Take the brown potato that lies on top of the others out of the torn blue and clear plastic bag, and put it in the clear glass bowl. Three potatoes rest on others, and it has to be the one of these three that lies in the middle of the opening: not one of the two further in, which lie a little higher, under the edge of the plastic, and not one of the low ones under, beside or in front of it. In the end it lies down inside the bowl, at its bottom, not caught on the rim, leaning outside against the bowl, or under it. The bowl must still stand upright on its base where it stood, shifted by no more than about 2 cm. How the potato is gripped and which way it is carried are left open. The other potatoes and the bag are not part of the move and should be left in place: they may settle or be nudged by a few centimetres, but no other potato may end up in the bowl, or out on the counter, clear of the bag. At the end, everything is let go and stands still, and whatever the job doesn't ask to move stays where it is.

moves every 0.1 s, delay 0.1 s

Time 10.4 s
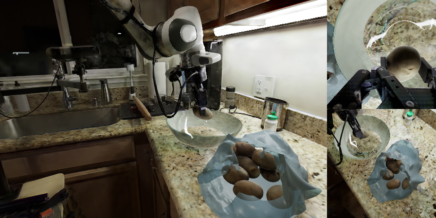C518 R534558401518598501492500600051e442444328

R514561516500503497490
R515550513500503497490
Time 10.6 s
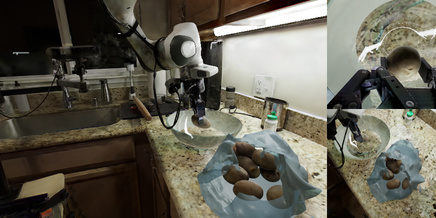C518 R534568403518598501493501600051e446447332

R515541512500502496490
R514531512500502496490
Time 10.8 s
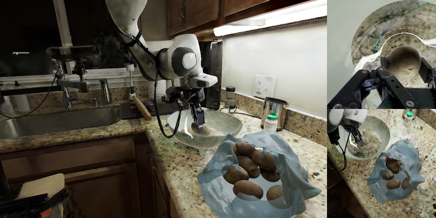C518 R534576404517598500493501600051e449450334

R513523511500502496490
R512515510500502496490
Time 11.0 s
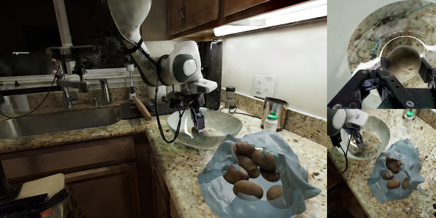C518 R534580404518598500493501600051e450452336

R512509509501502496490
R512506508501502496490
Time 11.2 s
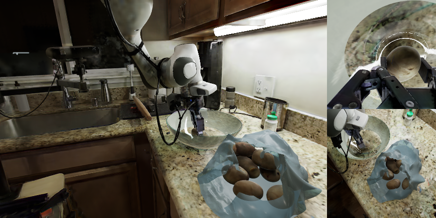C518 R535582405518598500493501600051e451453337

R512504507501502497490
R511504506500502497490
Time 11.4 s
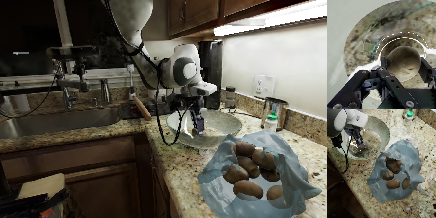C518 R535582405518598500493501600051e451454337

R511505507500502497490
R509505506500502497490
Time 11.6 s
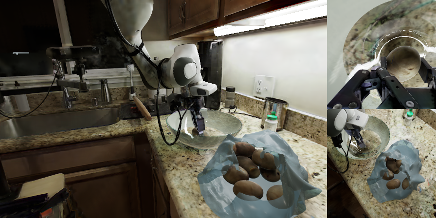C518 R536582405519598500494501600051e451454337

R506505505
R503504503
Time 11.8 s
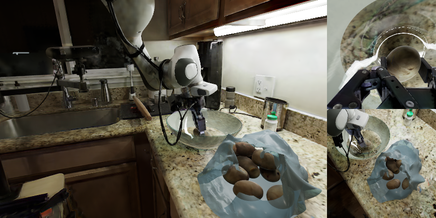C518 R537582406520598500495501600051e452455338

R501501501
hold
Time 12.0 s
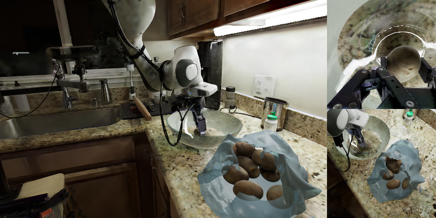C518 R538583407521598500495501600051e452455338

hold
hold
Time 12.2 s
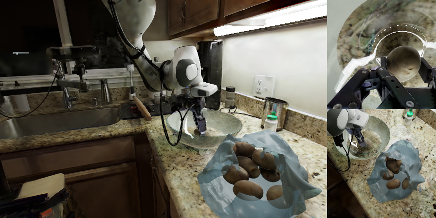C518 R538583407521598500495501600051e452455338

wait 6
R499501499500500501526
R499501499500500501526
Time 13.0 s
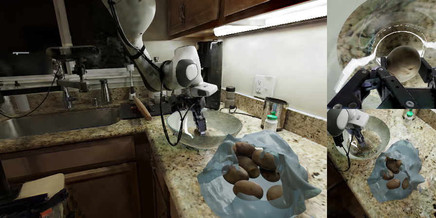C518 R538583407521598500495501600051e452455338

R499501499500500501526
R499500499500500500519
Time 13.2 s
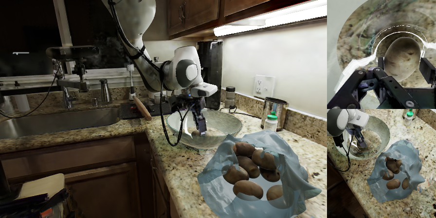C518 R538583406521598500496501600063e453456338

R500498500501499500509
R500497501
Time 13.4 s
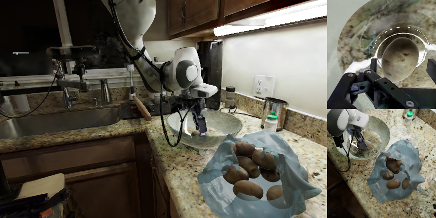C518 R538584406521598500496501600077e453456338

R500497500
R499497500
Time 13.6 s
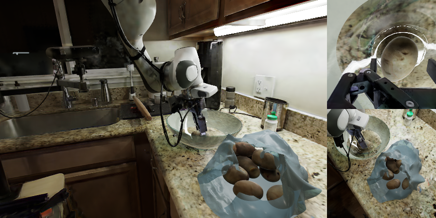C518 R538584407521598500495501600077e453456338

R499497499
R499498499
R499498499
R498498499
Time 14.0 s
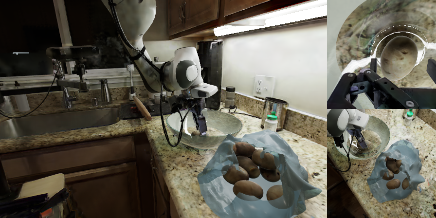C518 R538584407521598500495501600077e453456338

R496490499
R494483500
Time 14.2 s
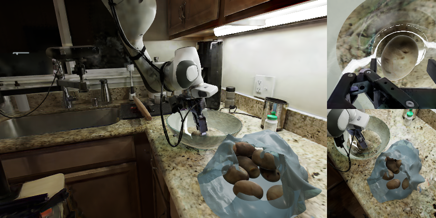C518 R538583406521598500495501600077e453456338

R490469499
R486458498
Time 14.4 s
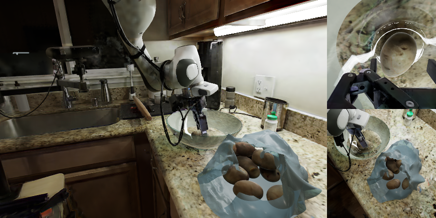C518 R539581407522597501494500600077e452455338

R480444496
R476435495498501503500
